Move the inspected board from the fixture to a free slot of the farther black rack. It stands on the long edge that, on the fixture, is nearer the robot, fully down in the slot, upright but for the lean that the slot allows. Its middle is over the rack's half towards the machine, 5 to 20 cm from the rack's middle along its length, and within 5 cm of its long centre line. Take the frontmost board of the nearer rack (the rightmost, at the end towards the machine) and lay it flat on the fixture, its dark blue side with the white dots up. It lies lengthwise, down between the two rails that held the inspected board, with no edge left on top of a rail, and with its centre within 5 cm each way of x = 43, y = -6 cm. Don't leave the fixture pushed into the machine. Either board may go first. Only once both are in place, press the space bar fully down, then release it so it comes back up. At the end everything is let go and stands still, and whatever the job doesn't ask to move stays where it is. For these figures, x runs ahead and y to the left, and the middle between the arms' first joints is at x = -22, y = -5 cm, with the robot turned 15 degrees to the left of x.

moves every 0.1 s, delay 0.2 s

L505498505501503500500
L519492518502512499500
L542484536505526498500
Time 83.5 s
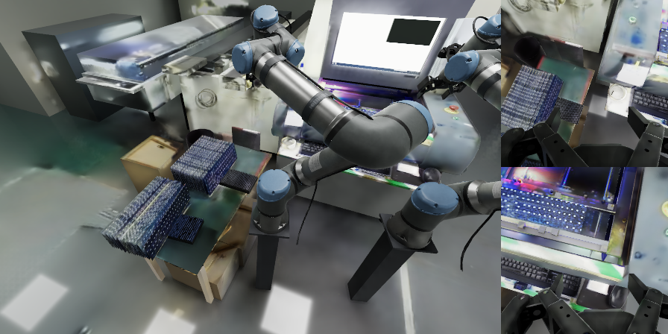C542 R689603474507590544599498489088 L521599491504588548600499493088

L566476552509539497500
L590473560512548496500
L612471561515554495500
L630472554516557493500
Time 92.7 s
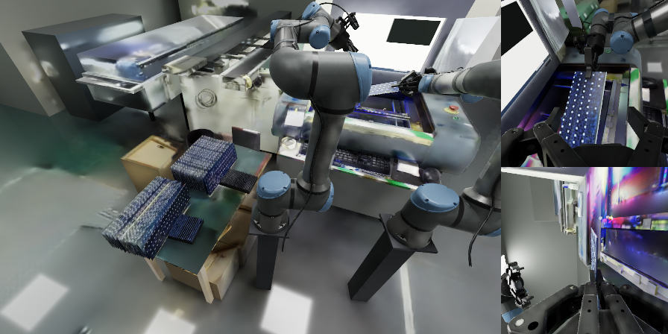C542 R680613529411529534527596490004 L630579523583555508495523403088

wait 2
R499499500
R498496502503498497497
R497491504507497493497
R496486506511494489497
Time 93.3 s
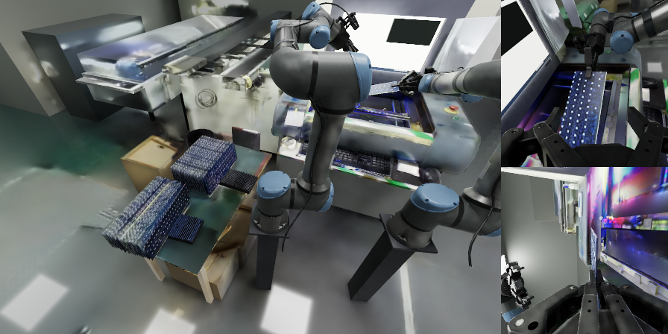C542 R680612529411529534528596490004 L630579523583555508495523403088

R495481506513493486497
R494476505516490484497
R493473504519488481497
R492469502521486480497
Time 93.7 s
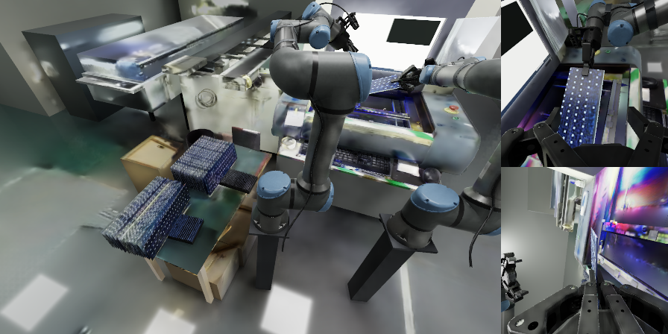C542 R678606531413538532543590508004 L630579523583555508495523403088

R492465499522484478497
R492462495522483478497
R493460492522481477497
R493459488522480477497
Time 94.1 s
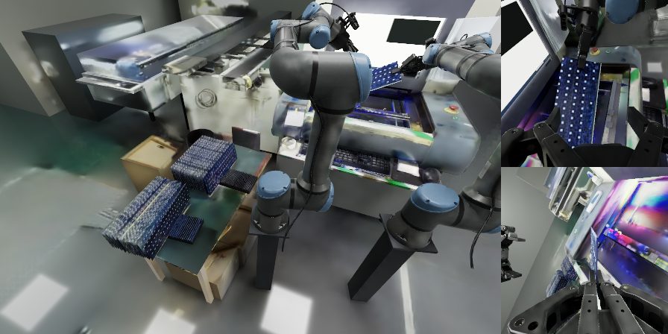C542 R676593531419552528559569541004 L630579523583555508495523403088

R494459485521478478497
R494460481520478479497
R496462479519479480497
R497464477517480481497
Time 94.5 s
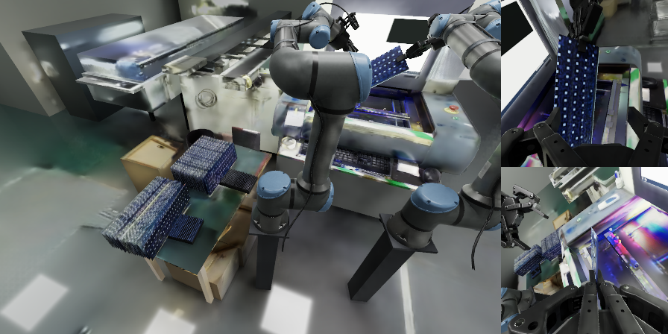C542 R673578526429566524559537572004 L630579523583555508495523403088

R499468477515481483497
R499472479512483486497
R500478482510486489497
R500484486507489492497
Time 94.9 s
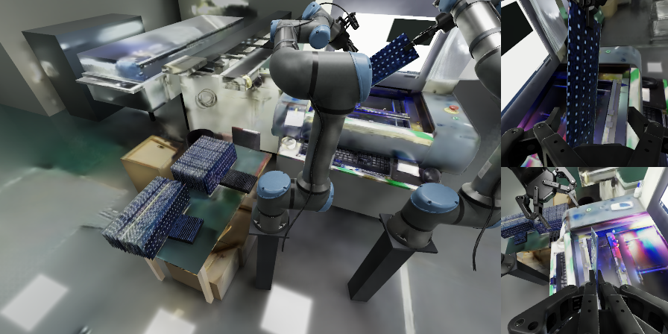C542 R673566518439576523544509589004 L630579523583555508495523403088

R500491491504493495497
R500496496502497497497
hold
hold
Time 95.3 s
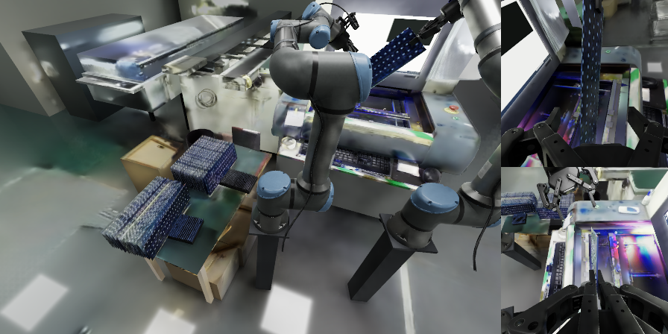C542 R672561514442579522536500593004 L630579523583555508495523403088

hold
R500502500
hold
hold
hold
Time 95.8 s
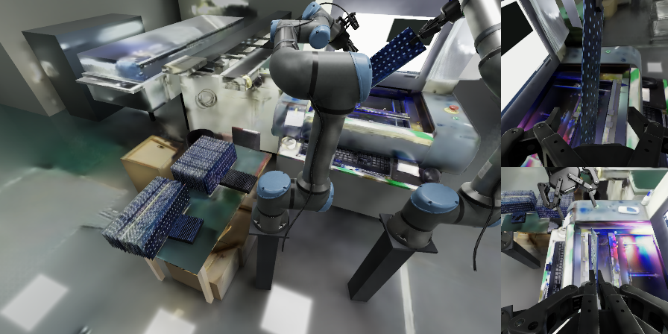C542 R672562514443579522535500593004 L630579523583555508495523403088

hold
L502501501499501500500
L506502504498503501500
L511504508496507503500
L516507510494511505500
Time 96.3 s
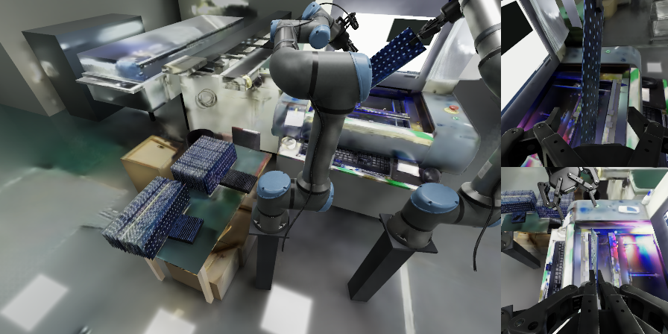C542 R673562514443579522536500593004 L630580524583556507494521403088

L520510509493513505500
L522512506492514505500
L521513503492514504500
L518512500492514504500
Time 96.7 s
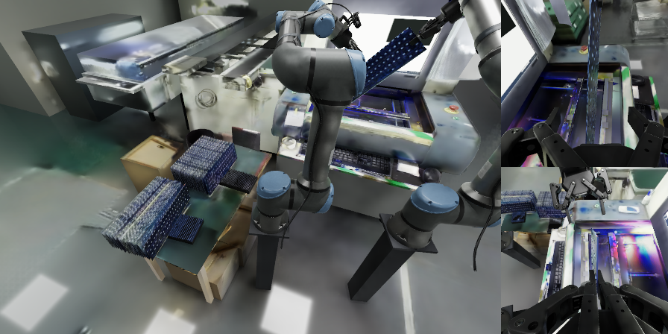C542 R672562514443579522536500593004 L637583527579560490478512403088

L515510498494512502500
L510507498496508501500
L505504499499503500500
hold
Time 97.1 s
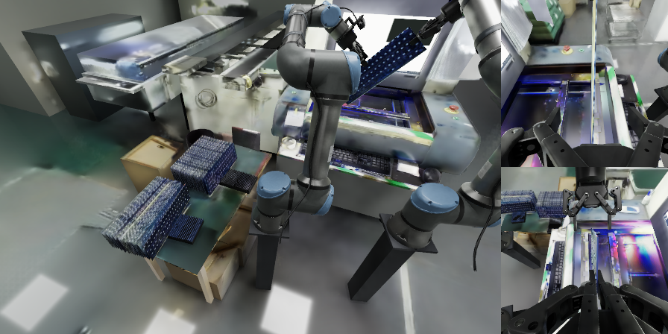C542 R672562514443579522536500593004 L642586527575561473464504407088

hold
hold
hold
hold
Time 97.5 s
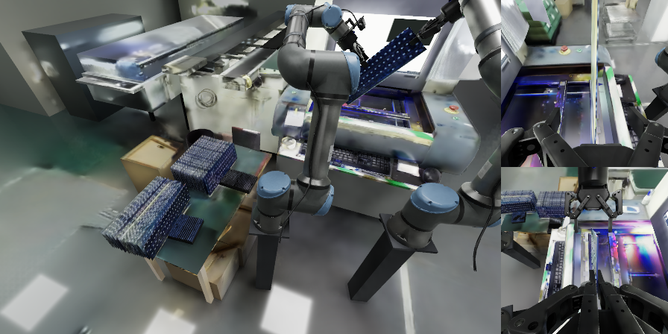C542 R672562514443579522536500593004 L643587527575561473463504407088

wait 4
L500500499500500500460
L500501499500500500460
L500501500500500500460
L501501501500500500460
L500500500500500500460
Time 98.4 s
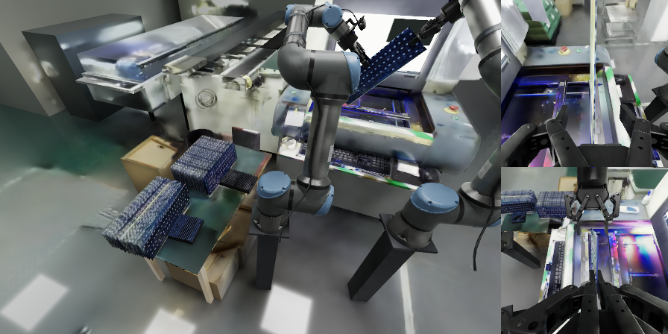C542 R672562514443579522536500593004 L643587527575561473463504407055

L500501500499500500460
L500501501499500500465
L500501501500500500481
L500500501500500500493
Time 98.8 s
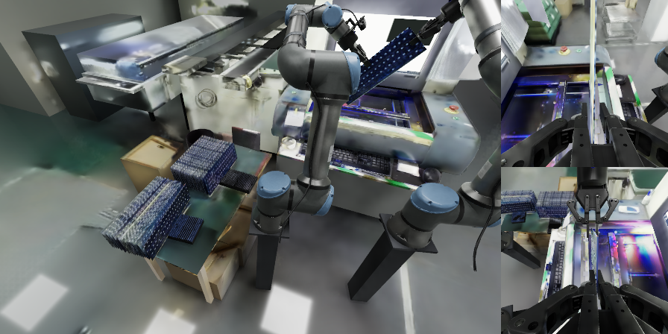C542 R673562514443579522536500593004 L643587526574561473463503407007

hold
hold
hold
hold
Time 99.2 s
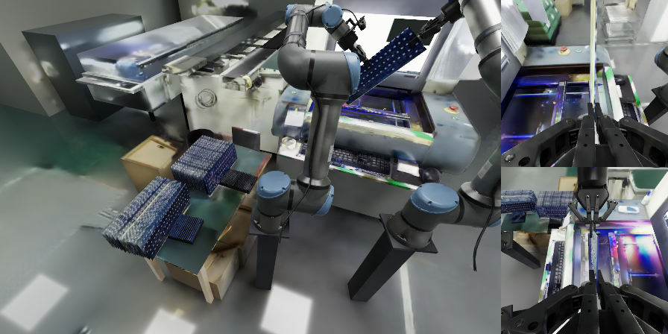C542 R673562514443579522536500593004 L643587527574561473463503407004

hold
R500500500500500500514
R500500500500500500511
R501499500500500500525
R501498500500500500515
